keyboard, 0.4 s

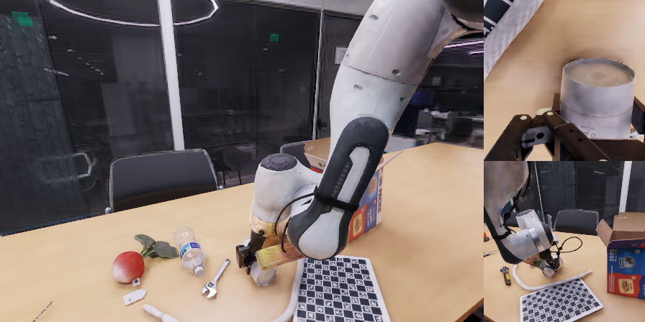R 38 470 533, -9 97 24, -94 0 -35, 69. Camera 500, -1 30 96, 100 2 0

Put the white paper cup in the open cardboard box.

> d2 r82 w2 q2 x1
